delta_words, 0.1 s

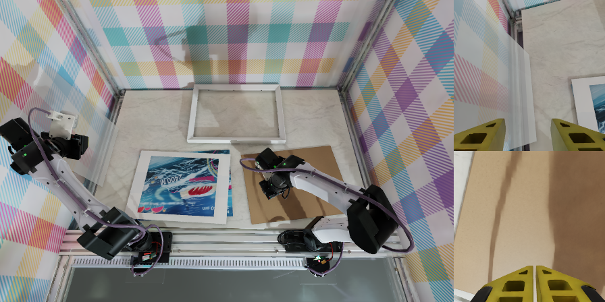R 142 890 344, -7 99 13, 88 0 47, 0. L -490 638 425, -10 66 75, 97 24 -8, 34. Camera 960, -2 86 50, 100 3 0

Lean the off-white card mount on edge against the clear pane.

R left 40 up 6 away 10 tipaway 2 ccw 5 tipleft 1 L right 10 down 36 near 9 tipnear 4 ccw 1 tipright 2 open 1
